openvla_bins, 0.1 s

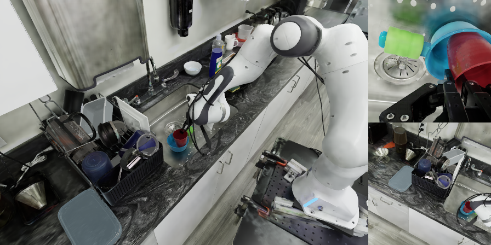R -8 43 1104, -41 60 69, -36 58 -73, 6. Camera 784, 0 -69 -72

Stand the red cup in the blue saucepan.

128 129 130 128 128 128 0
